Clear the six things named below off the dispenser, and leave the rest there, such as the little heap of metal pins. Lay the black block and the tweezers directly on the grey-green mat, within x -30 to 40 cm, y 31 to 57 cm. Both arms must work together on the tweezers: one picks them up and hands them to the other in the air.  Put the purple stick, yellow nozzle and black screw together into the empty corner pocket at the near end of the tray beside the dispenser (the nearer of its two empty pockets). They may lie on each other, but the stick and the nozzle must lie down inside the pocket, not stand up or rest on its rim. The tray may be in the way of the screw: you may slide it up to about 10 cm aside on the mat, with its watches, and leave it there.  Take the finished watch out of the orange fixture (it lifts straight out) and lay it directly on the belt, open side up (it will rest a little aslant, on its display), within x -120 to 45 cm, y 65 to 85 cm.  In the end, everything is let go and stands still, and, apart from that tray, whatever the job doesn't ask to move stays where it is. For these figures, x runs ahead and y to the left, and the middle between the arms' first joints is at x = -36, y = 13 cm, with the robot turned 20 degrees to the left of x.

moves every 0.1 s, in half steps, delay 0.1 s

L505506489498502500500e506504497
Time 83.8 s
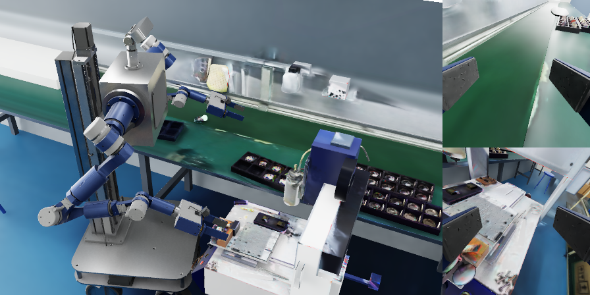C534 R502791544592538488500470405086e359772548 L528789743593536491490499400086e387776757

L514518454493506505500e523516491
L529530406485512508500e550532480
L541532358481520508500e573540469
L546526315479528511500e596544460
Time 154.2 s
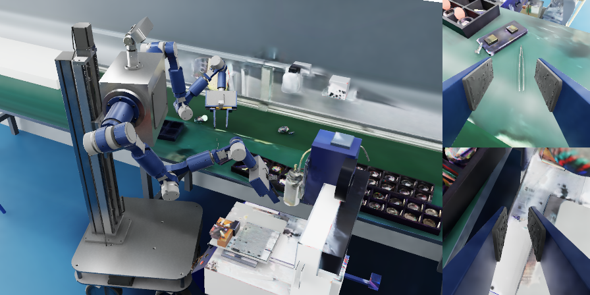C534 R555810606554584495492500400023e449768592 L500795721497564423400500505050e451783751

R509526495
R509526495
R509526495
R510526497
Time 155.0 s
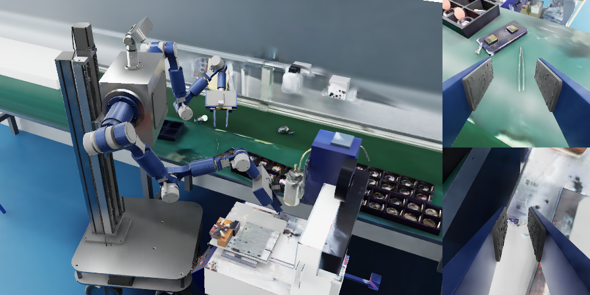C534 R559822605553584495492500400023e450768589 L500795721497564423400500505050e451783751

R510512497
R510512497
R510514497
R510514497
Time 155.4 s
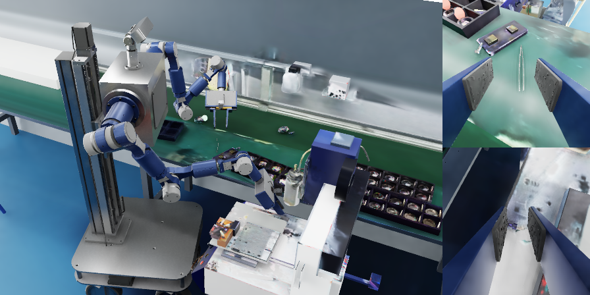C534 R561825604553584495492499400023e451768589 L500795721497564423400500505050e451783751

R506508499
R504506500
R506510497
R506510497
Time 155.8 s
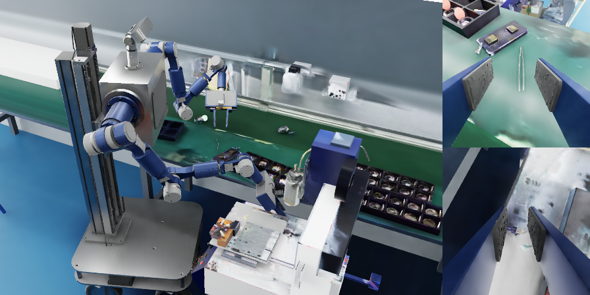C534 R562827604554584495492500400023e452767588 L500795721497564423400500505050e451783751

R504508498
R502506500500502502500
R500508500
R500504500
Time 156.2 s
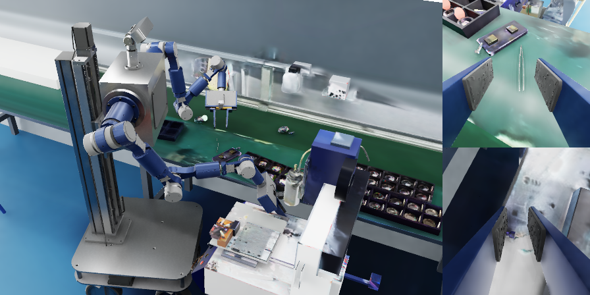C534 R563828603553585495491500400023e453767588 L500795721497564423400500505050e451783751

R496500502500504502500
R492502503500508502500
R492502503500508502500
R494500503500506502500
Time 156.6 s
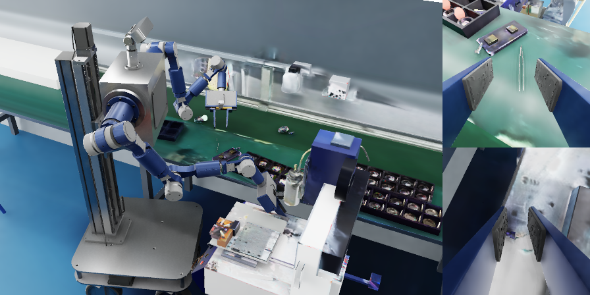C534 R563828603553585493487500401023e453766589 L500795721497564423400500505050e451783751

R492500503500506502500
R492500503500506504500
R492502503500506504500
R492500501500506502500
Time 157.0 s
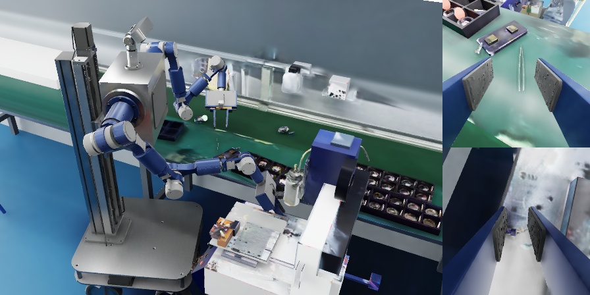C534 R561828604550586490482499402023e453765591 L500795721497564423400500505050e451783751

R490500501500506502500
R492502501500506502500
R494500501500506502500
R496500500
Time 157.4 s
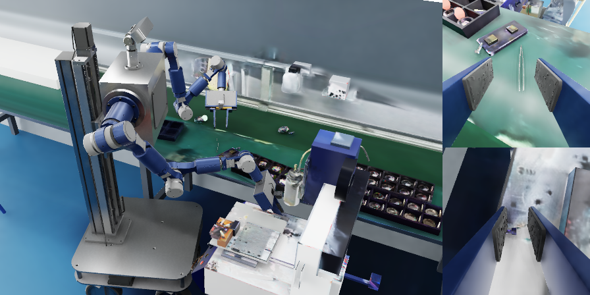C534 R560828604549586489478500403023e453765592 L500795721497564423400500505050e451783751

hold
hold
hold
R504500500500494500500
R508500501500486500500
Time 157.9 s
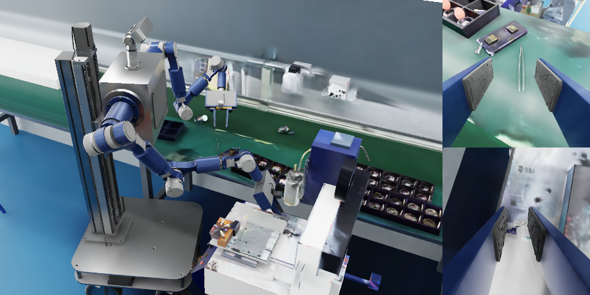C534 R560828605549587489480500402023e453764592 L500795721497564423400500505050e451783751

R511502507500484500486
R509502511500484500486
R501500510500488500485
R495502509500494500489
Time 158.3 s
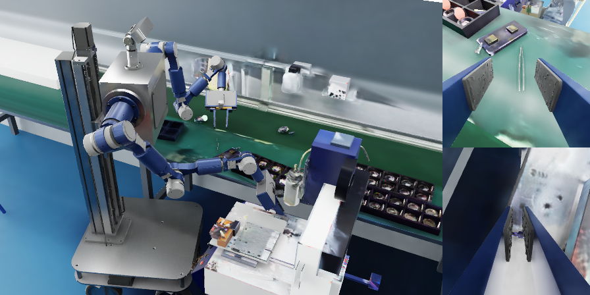C534 R561828607550587495490500400000e454765590 L500795721497564423400500505050e451783751

R487502508
R483500506
R483502506
R483502506
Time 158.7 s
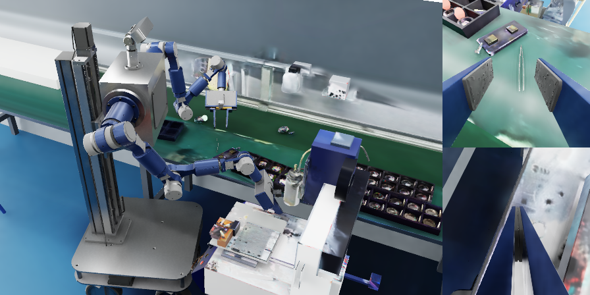C534 R559828607550586495491499400000e451767591 L500795721497564423400500505050e451783751

R483502506
R481502506
R481502506
R481502506
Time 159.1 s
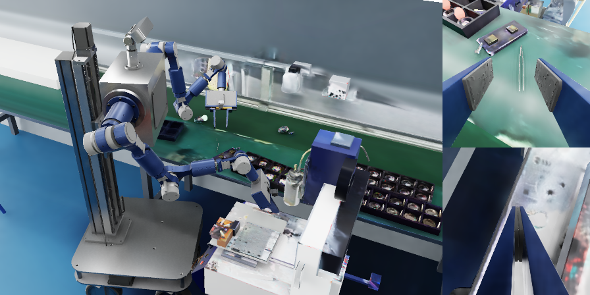C534 R555828608550586495491499400000e448769591 L500795721497564423400500505050e451783751

R481502506
R481502506
R481502506
R481502506
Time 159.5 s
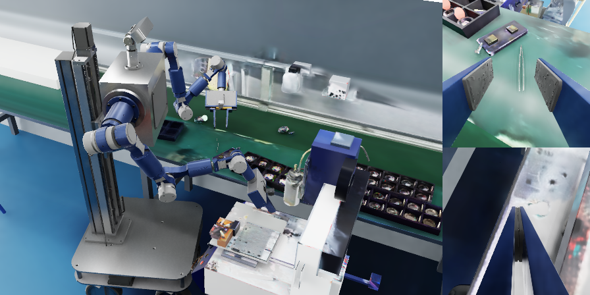C534 R552828609550586495492499400000e445770592 L500795721497564423400500505050e451783751

R481504506
R481504506
R485502506
R489502505
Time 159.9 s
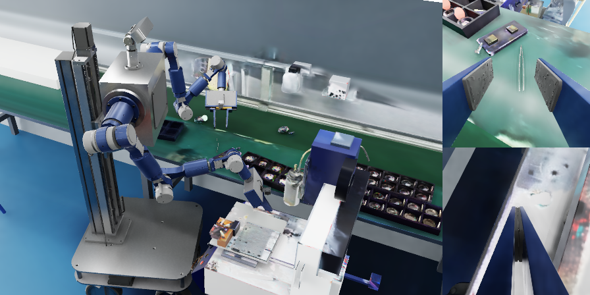C534 R549828611550586495492499400000e443772592 L500795721497564423400500505050e451783751

R492496503
R494490501
R496486500500492502500
R498484500498484502500
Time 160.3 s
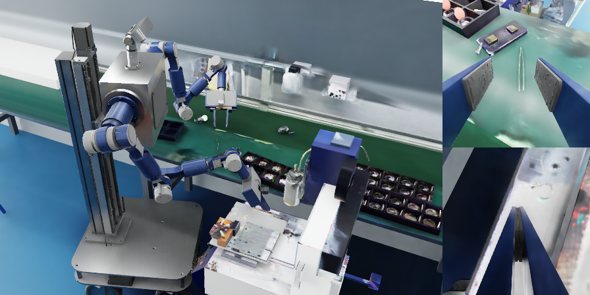C534 R546827612549587497494500400000e442772592 L500795721497564423400500505050e451783751

R498490498497476504500
R498494498497468506500
R496496499497464506523
R496496499497466504523
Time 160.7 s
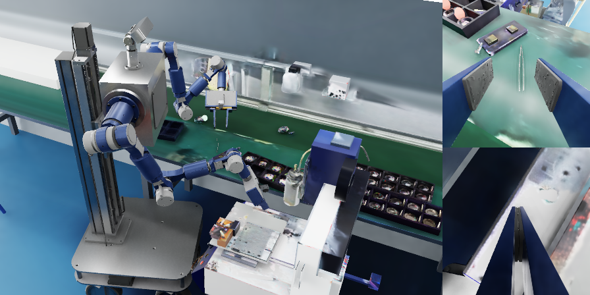C534 R545826612545589505517497402013e445772587 L500795721497564423400500505050e451783751

R498498498497466506510
R498498498497466506500
R498496498497466506500
R496496499497464506500
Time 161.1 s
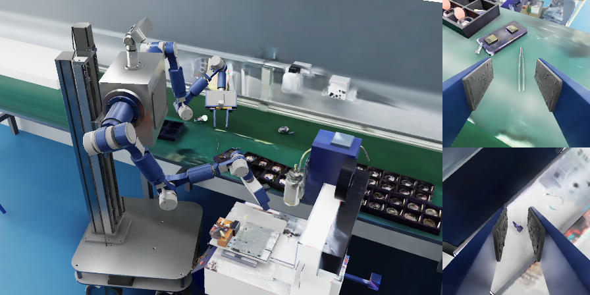C534 R544825612538592513543496410023e449772581 L500795721497564423400500505050e451783751

R496494497497466504500
R496496499497466504500
R498496498497464506500
R498496498497466506500
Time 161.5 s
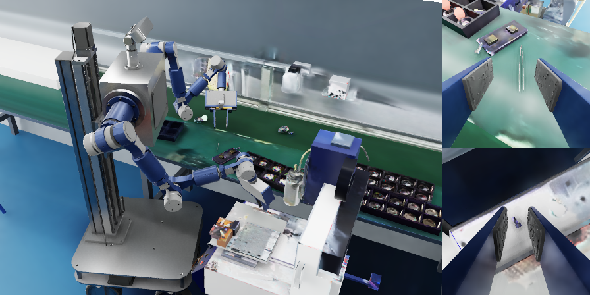C534 R543825612529594520566496425023e455769575 L500795721497564423400500505050e451783751

R498496498497466506500
R496496499497464506500
R496494499497466506500
R496494499497466506500
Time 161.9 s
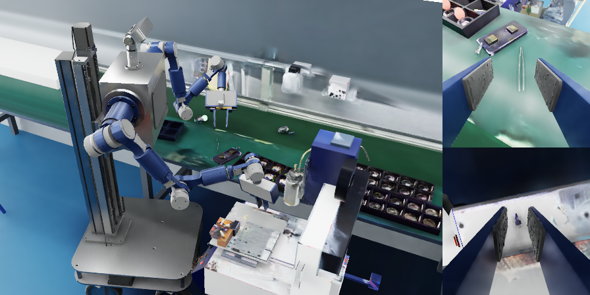C534 R542824612518595524583498444023e461764572 L500795721497564423400500505050e451783751

R498496498497472504500
R500496498498482502500
R500498500500492502500
hold
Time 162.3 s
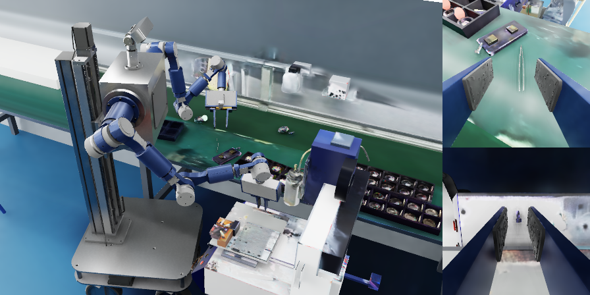C534 R542824611512596525590499457023e465760571 L500795721497564423400500505050e451783751

hold
hold
hold
R500506500498496500500
R500512498
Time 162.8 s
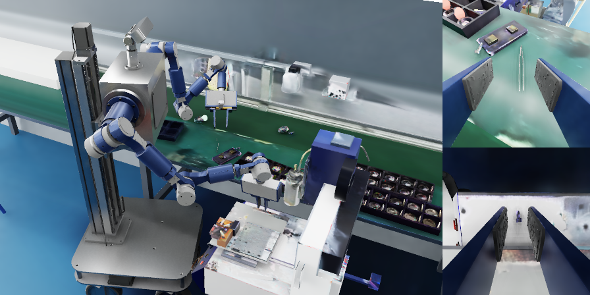C534 R541824611511596525591500458023e465759571 L500795721497564423400500505050e451783751

R500518500498494500500
R502524500498492500500
R502524500
R502520502
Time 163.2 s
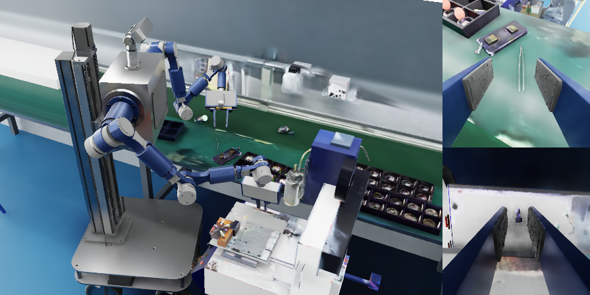C534 R542828611510597524592500462023e466759571 L500795721497564423400500505050e451783751

R500514502
R502508500
R502506500500500500495
R502506502500500500495
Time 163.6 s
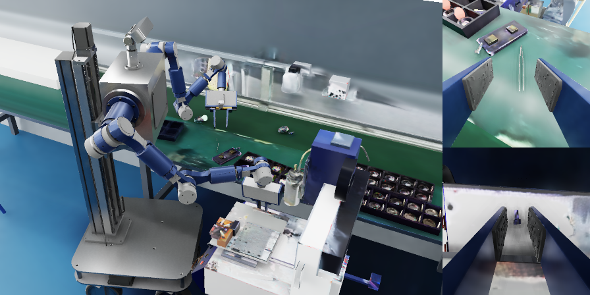C534 R542829611510597524593500462022e466758571 L500795721497564423400500505050e451783751

R502506502500500500492
R502506500500500500492
R504506500500500498492
R494512501500500500494
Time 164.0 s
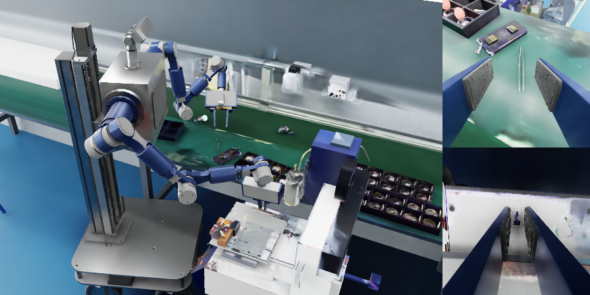C534 R543829611511596524593499462012e466758571 L500795721497564423400500505050e451783751

R500500500500500500495
R500500500500500500495
R503490496500500500495
R502494498500500500495
